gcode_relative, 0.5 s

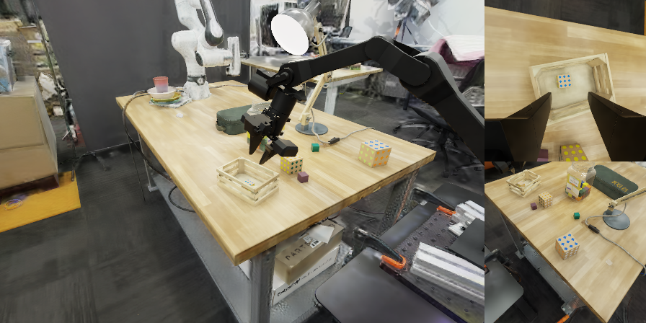R 513 175 124, 21 34 -92, 98 -2 22, 45. Camera 13 576 471, 71 -50 -49, -58 -82 -1

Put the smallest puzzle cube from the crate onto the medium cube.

G91 G1 X7.1 Y7.0 Z-22.7 A-1.5 B1.4 C5.9 S45.3
